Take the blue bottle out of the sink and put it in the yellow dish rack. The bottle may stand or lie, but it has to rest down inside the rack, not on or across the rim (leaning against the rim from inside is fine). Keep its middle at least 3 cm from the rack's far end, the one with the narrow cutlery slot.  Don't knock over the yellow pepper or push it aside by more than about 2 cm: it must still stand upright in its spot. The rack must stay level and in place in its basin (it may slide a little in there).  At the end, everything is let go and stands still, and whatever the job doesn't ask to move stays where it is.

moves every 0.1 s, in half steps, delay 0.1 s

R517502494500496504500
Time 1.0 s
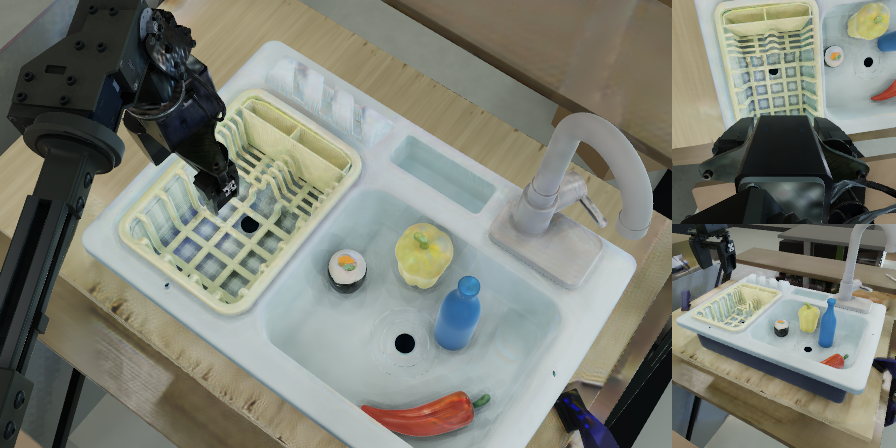C565 R475644327509600499427508568056

R539502485500494504500
R562502479500496504500
R576504475
R582504474502502502500
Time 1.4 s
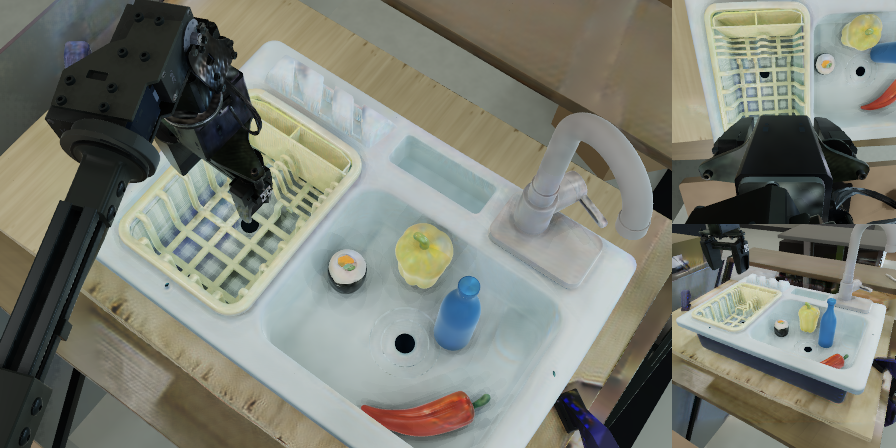C565 R483644325507600499422506563056

R562502479
R560502479500502502500
R566508480500498504500
R578512475498500504500
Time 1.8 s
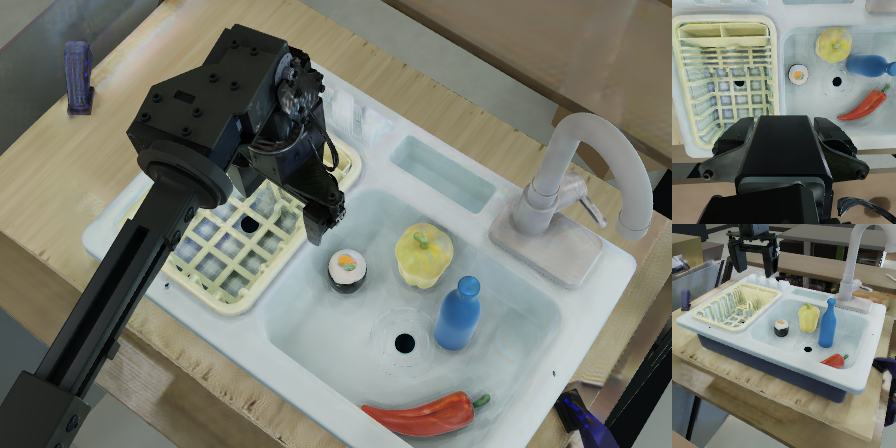C565 R494645321504600498421504561056

R562506479
R558506479500502502500
R566508480500496502500
R574510477500498502500
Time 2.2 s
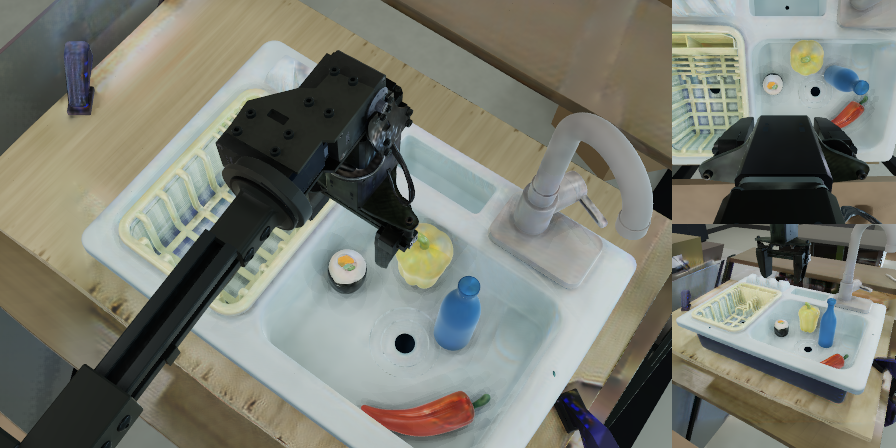C565 R506647318502600499419502558056

R560512479
R548512480
R541512485
R537512488
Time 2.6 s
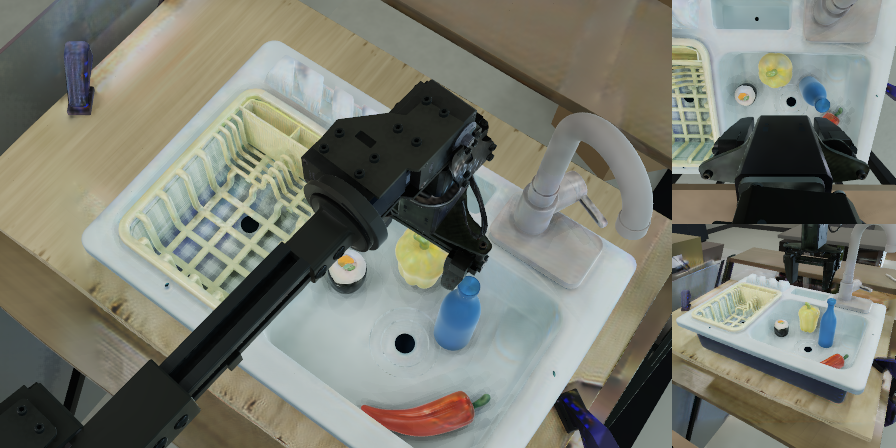C565 R517649314500600498418501558056

R533510488
R527506491
R521506491
R519504492
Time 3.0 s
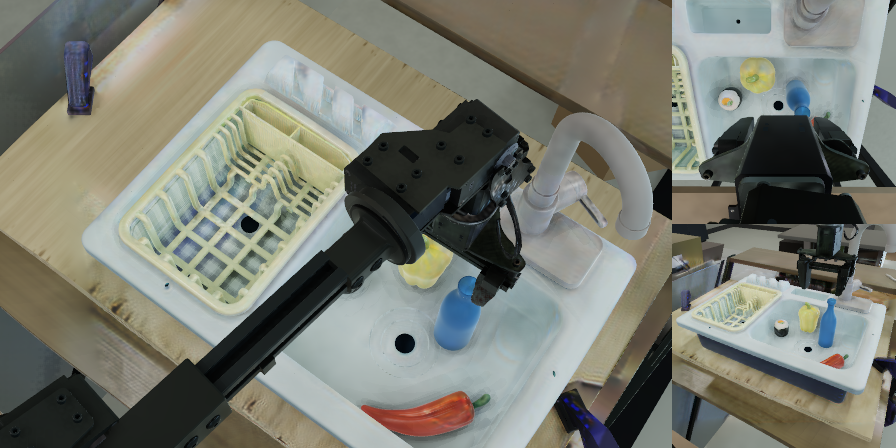C565 R522652313499600497419501558056

R517502494
R518504496
R518504496
R515502494
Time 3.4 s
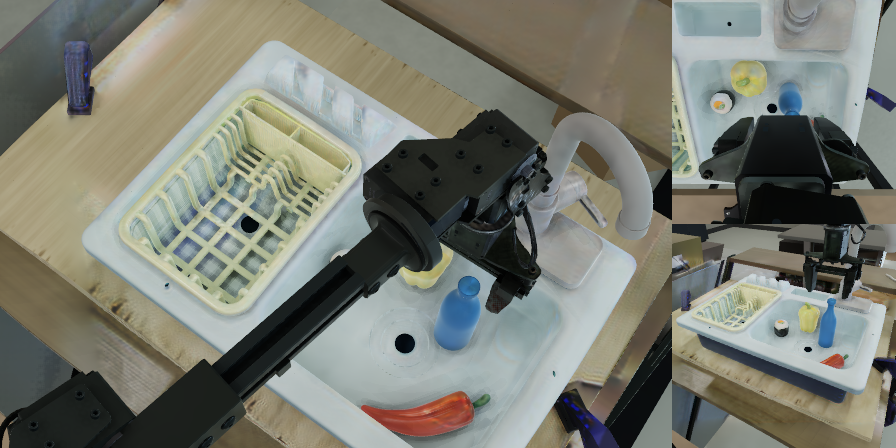C565 R524653312499600497419501558056

R509498495
R506496497
R504496500
R504498500
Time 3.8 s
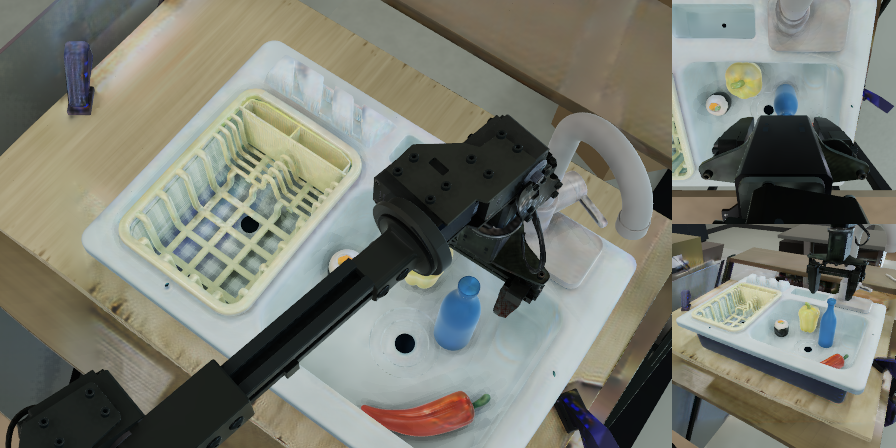C565 R526653311499600497419501558056

R502498500
R502498500
R502498498
hold
R502514498500500500496
R500528498
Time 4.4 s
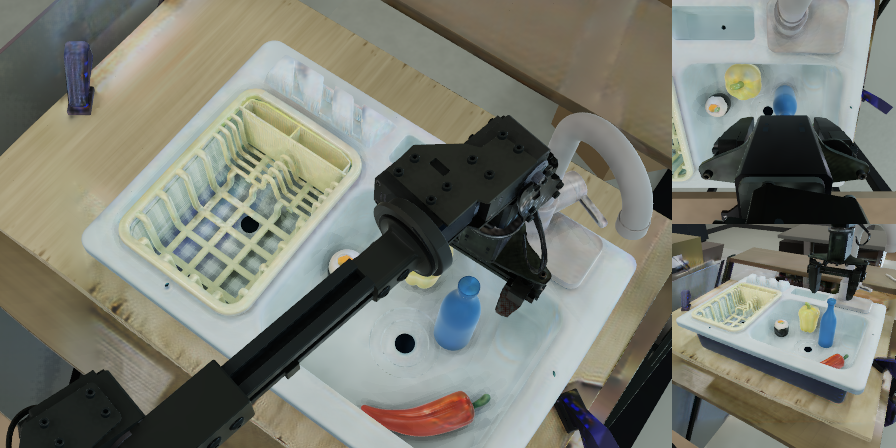C565 R526653312500600499419501559056

R500536496498500502493
R495542495496500504495
R495534495
R496524496
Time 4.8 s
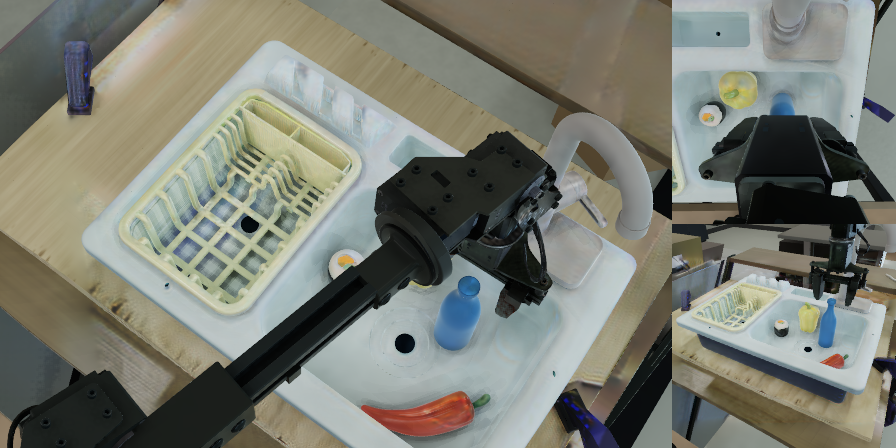C565 R527657312502600500419502559049

R496514496498500502492
R496510496498500502492
R496508496498500502488
R496506498498500502492
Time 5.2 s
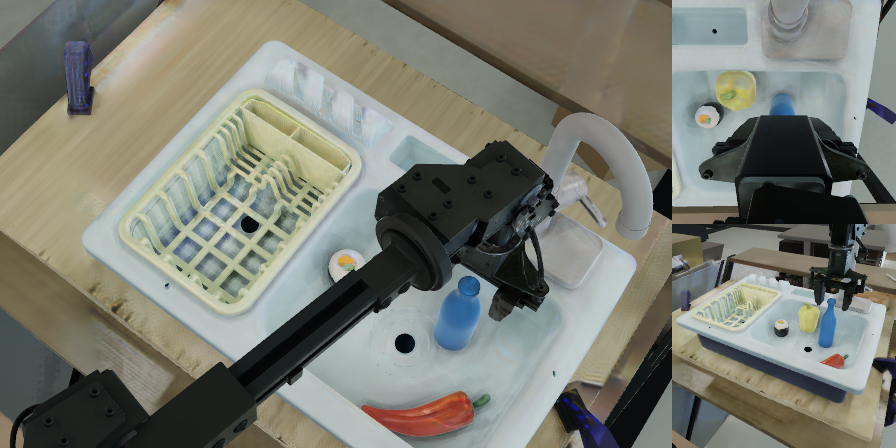C565 R527659312502600500419502559040

R496506498498500502488
R496508498498500502492
R496506498498500502468
R498504498500500500472
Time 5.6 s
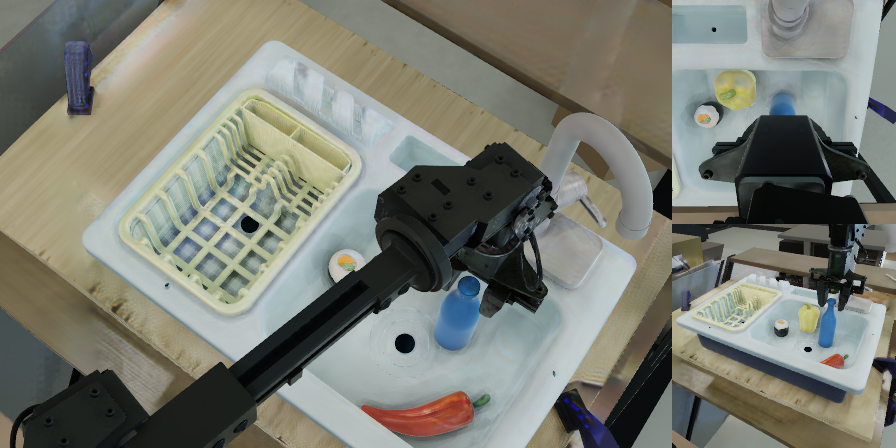C565 R527660312501600499419501559022

R498502500500500500485
R500500500500500500486
R500500500500500500486
hold
R500484500
R500466498
R500430500
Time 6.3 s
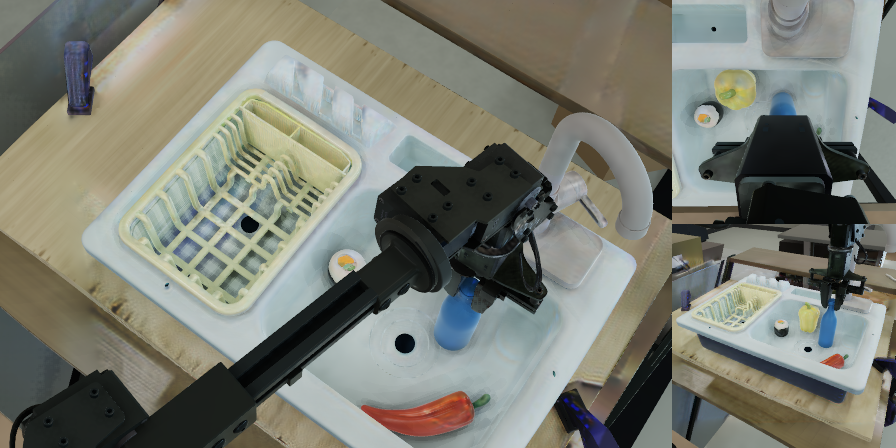C565 R527660311500600498419501559014

R502400502
R493392511504500496490
R478400515
R483438512
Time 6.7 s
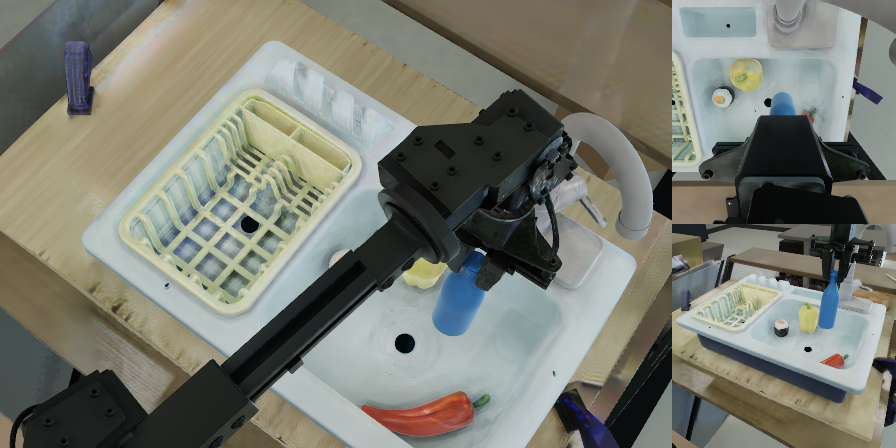C565 R525644310498600497419500559014

R491474511
R496492504
R498492502
R498492502
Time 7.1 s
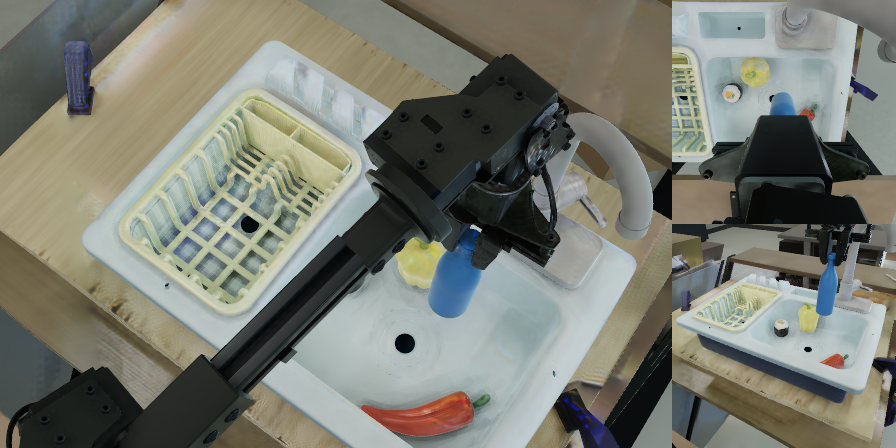C565 R524639311500600498419501558014

R498492502
R498492502
R498496502
hold
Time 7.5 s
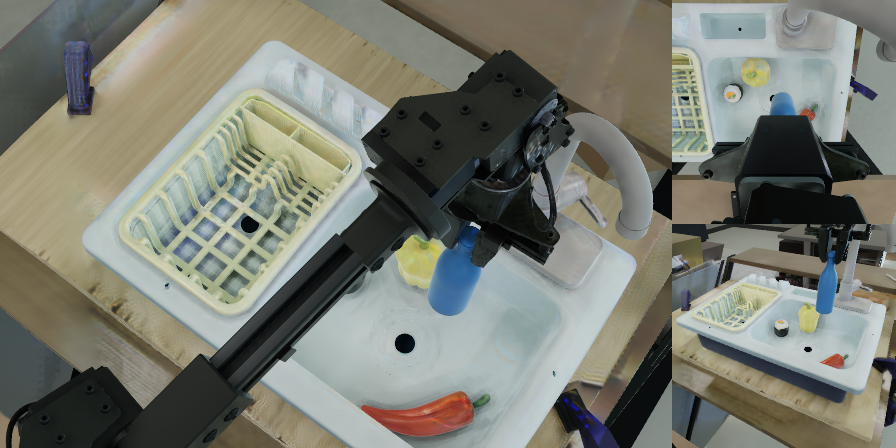C565 R524638312500600498419501559014

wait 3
R481500506
R457500515
R439500525
R427498527
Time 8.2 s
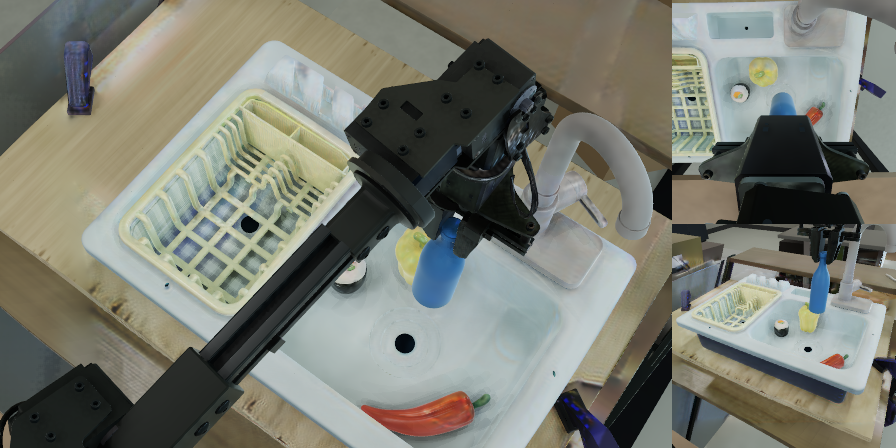C565 R520639314499600497420500560014

R446494518
R446494518502494498490
R438498521
R426498525
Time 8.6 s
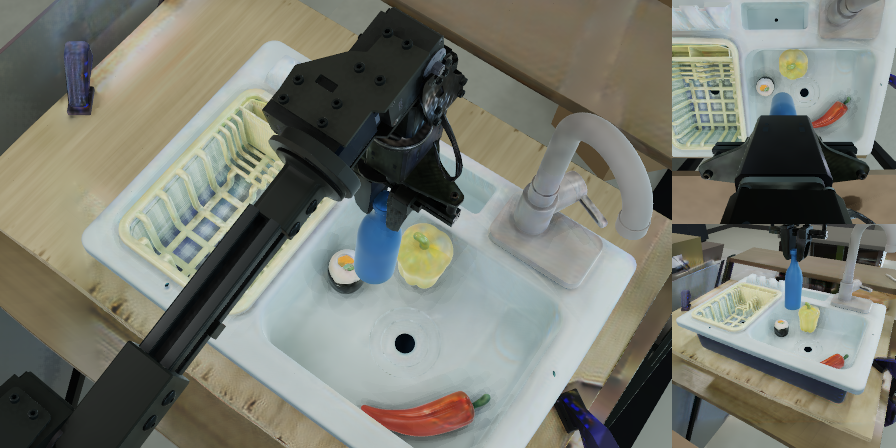C565 R509639319499600497420501560014

R442496521
R442498519
R436500520
R426500525
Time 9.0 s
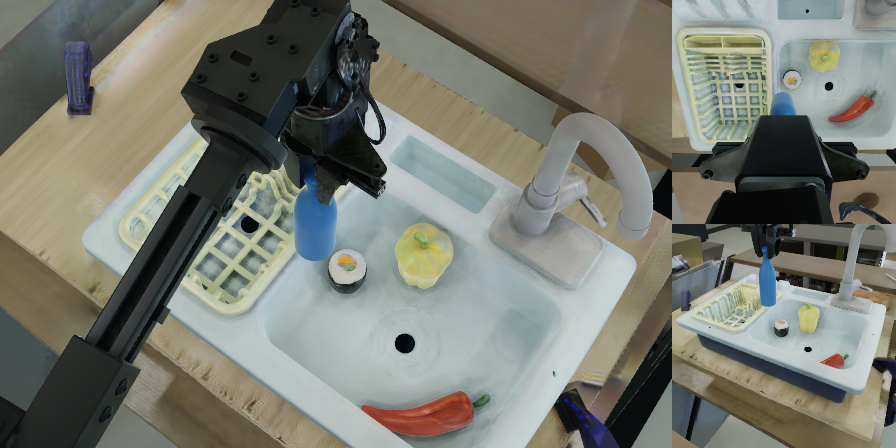C565 R497638323499600497420501560014

R442498519
R448518516
R448534518
R442542517
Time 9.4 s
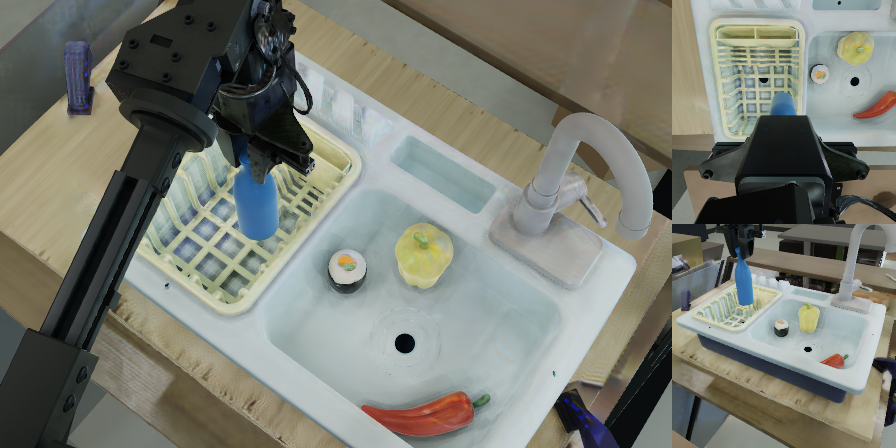C565 R486640328499600498419501559014

R457528511
R478532505
R494538501
R496542496
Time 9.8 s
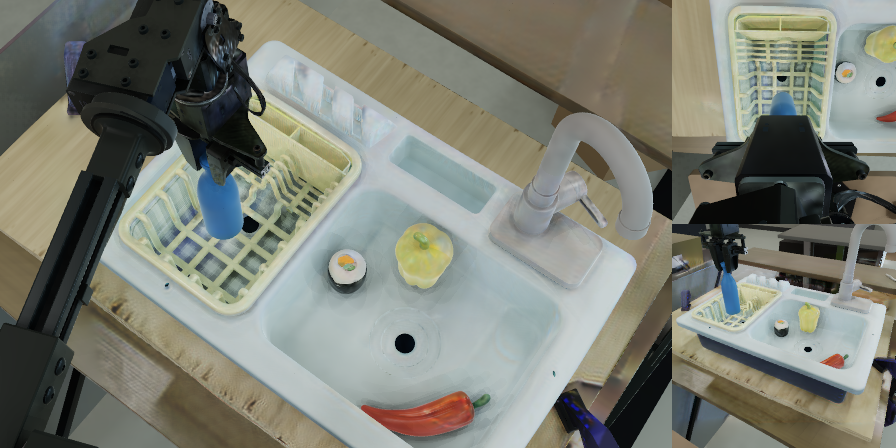C565 R479647331500600498418501558014

R496534496
R498528496
R498522496
R498520496
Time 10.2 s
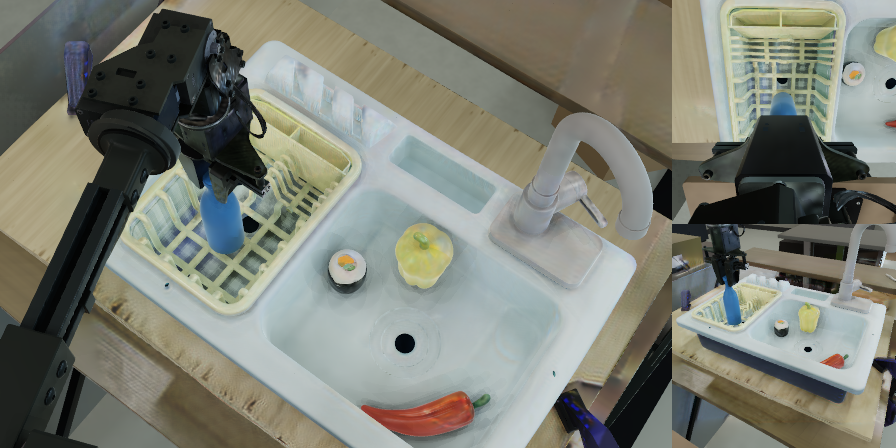C565 R479654331500600498419501558014

R498516498
R500518496
R500514496
R500514496
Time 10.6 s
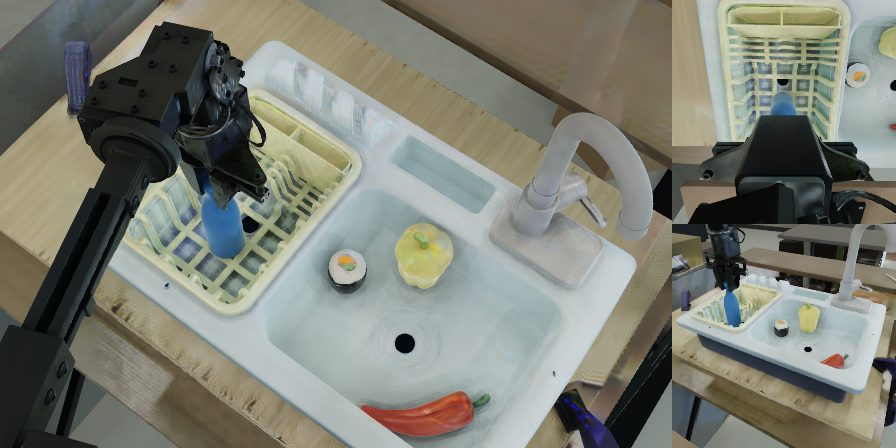C565 R478656331500600498419501558014

R500512498
R500510498
R500508498
R500506498
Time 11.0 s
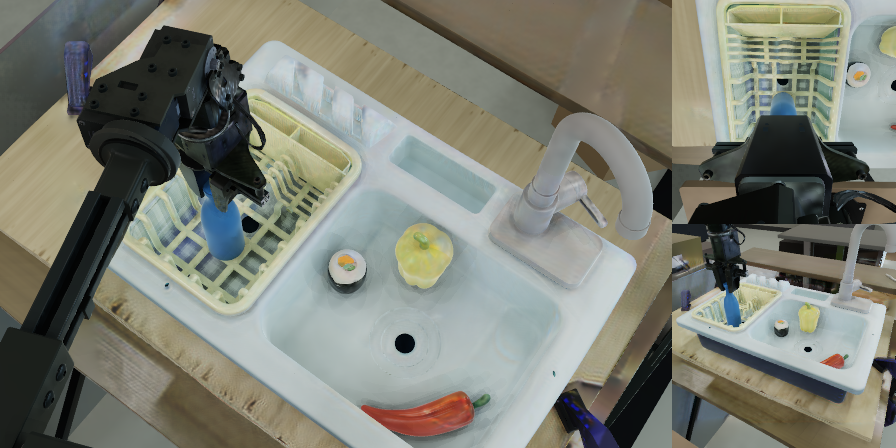C565 R478656330500600499418501558014

R500506498
R500504498
hold
hold
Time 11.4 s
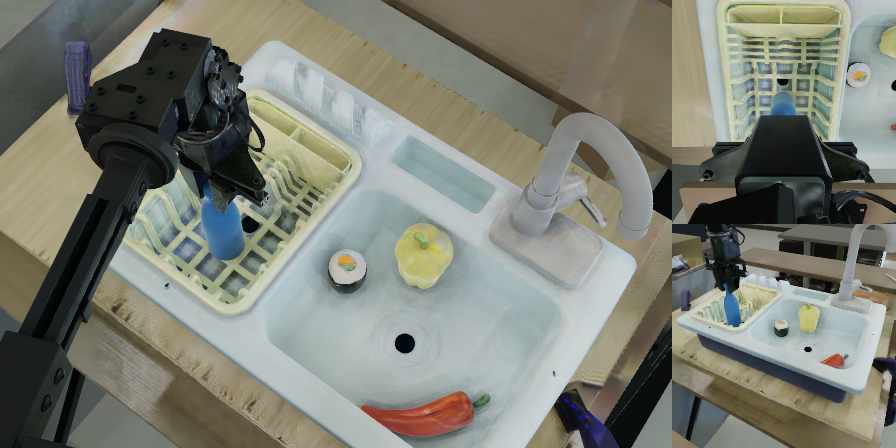C565 R478656330500600500419500558014

hold
R500502500500502500516
R500502500500502500516
R502502498500500500513
hold
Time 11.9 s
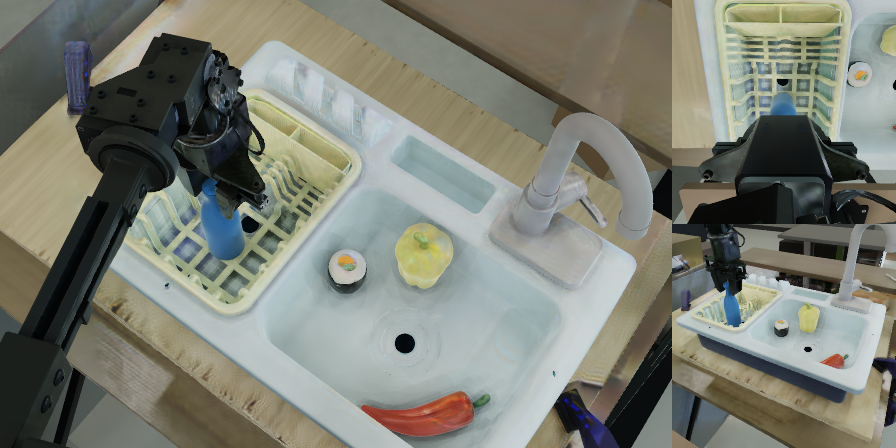C565 R478657330500600500419500559028

hold
hold
hold
R500478500500500500513
R500458500500500500513
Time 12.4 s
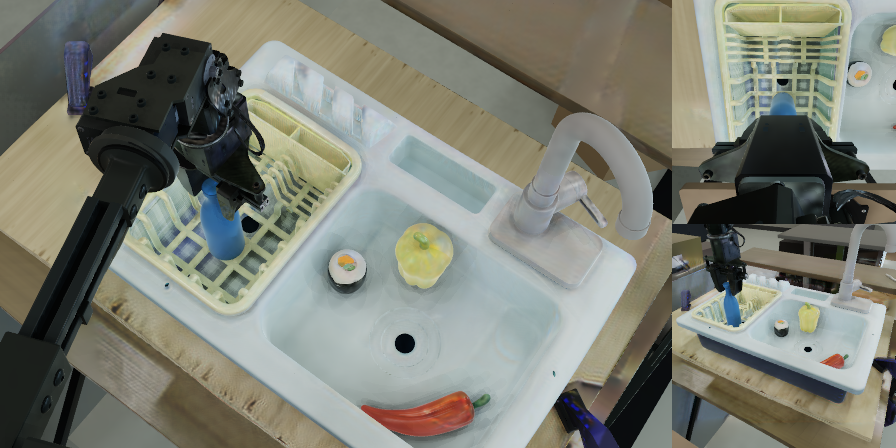C565 R478657330500600499419500559031

R498428500500500500519
R500402504504500500513
R501434506504500500508
R501476506
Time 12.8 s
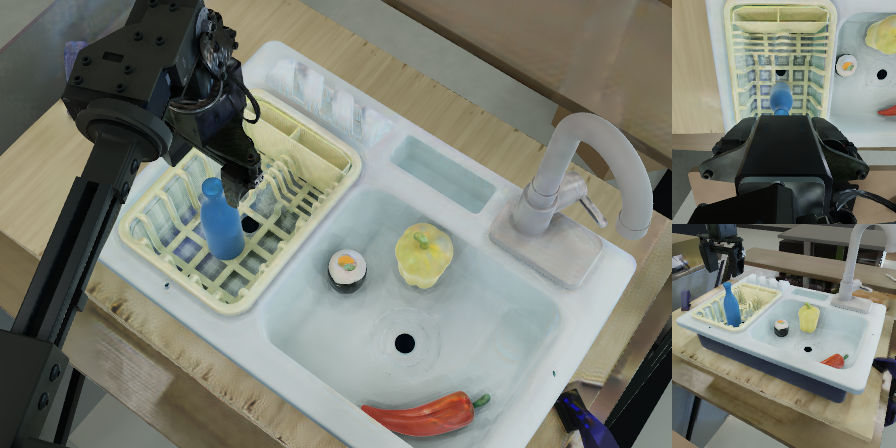C565 R478646329499600497419501559052

R498496502
R498494500
R500494500
R498494500
R500494500
R500496502
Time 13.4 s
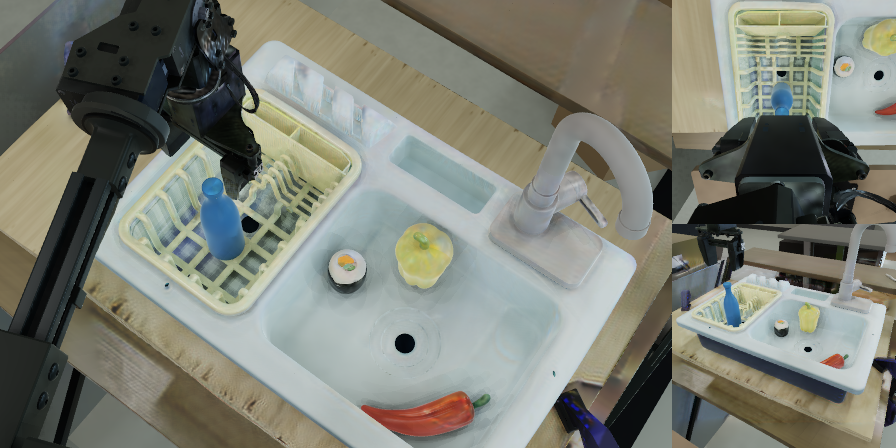C565 R478644329499600498419501559053

hold
hold
hold
hold
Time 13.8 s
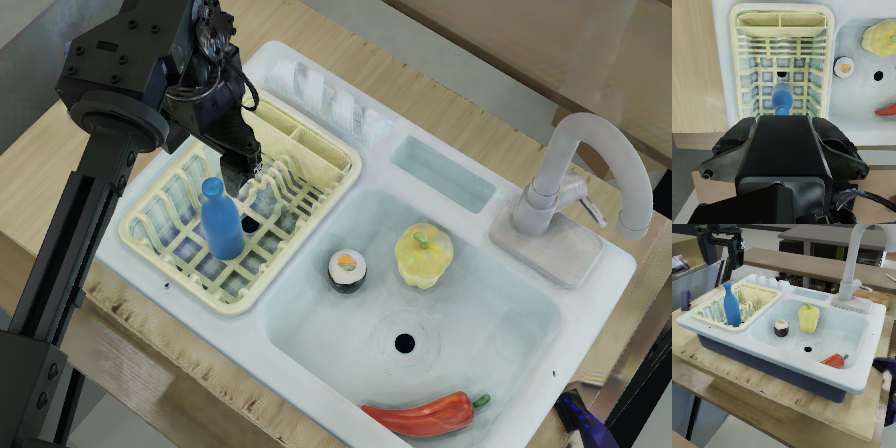C565 R478644330499600498419501559053

hold
hold
hold
hold
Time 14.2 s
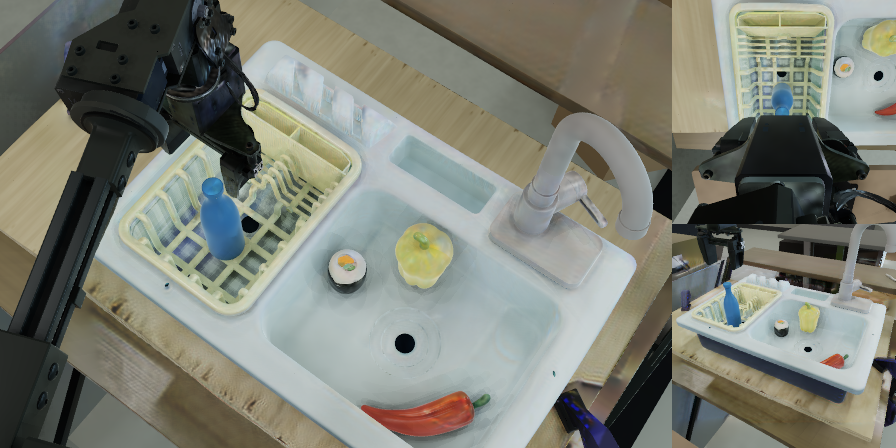C565 R478643330499600498419501559053

hold
hold
hold
hold
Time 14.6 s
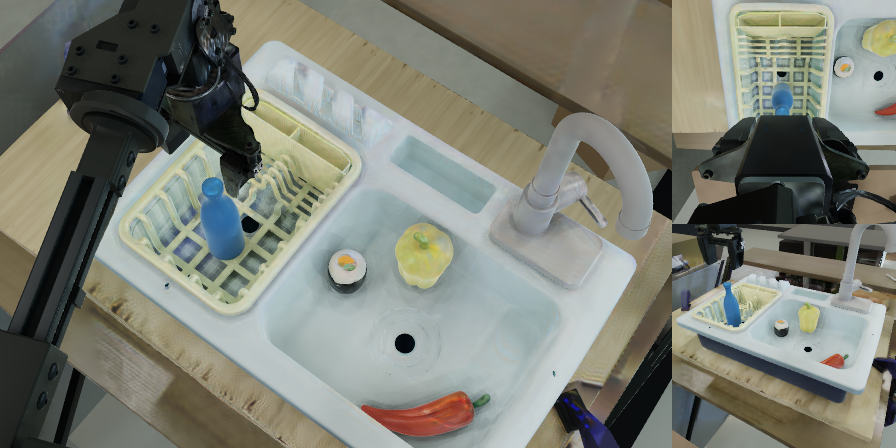C565 R478643330499600498419501559053

hold
hold
hold
hold
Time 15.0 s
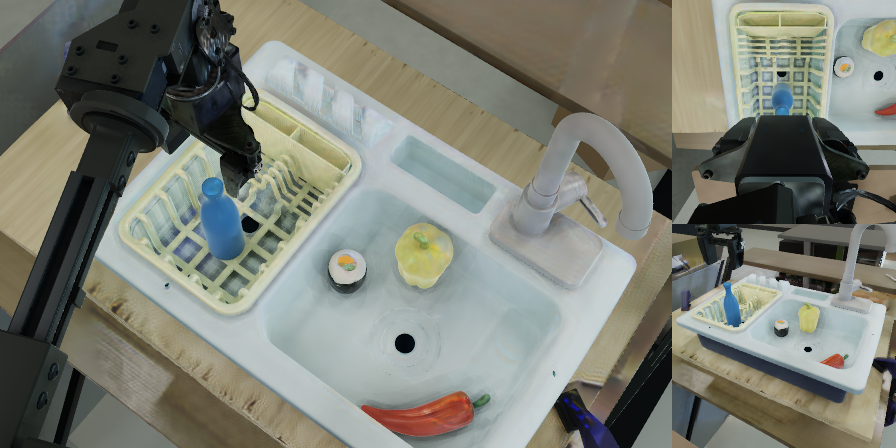C565 R478643330499600498419501559053

done
